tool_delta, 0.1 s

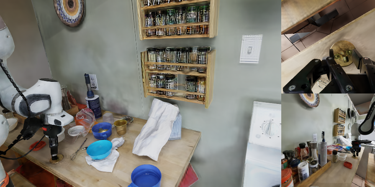R -432 517 657, -15 99 -8, -46 0 89, 41. Camera 547, -3 36 93, 100 8 0

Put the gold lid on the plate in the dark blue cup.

R496504503500500500499
